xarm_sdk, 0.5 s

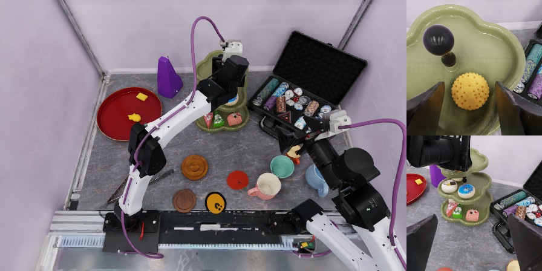R 200 -214 378, 93 37 4, 37 -93 -4, 87. L 478 -52 280, 94 -7 -34, -7 -100 1, 60. Camera -163 5 954, 49 4 -87, 2 -100 -3
right.set_servo_cartesian([199.6, -213.7, 378.0, -43.1, -86.6, -115.0])
right.set_gripper_position(850)
left.set_servo_cartesian([478.0, -52.0, 279.9, 179.1, -69.9, -3.0])
left.set_gripper_position(583)

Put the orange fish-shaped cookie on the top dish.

right.set_servo_cartesian([199.6, -213.7, 378.3, -42.9, -86.5, -115.2])
left.set_servo_cartesian([451.2, -49.3, 289.4, 179.5, -69.7, -3.8])
left.set_gripper_position(586)
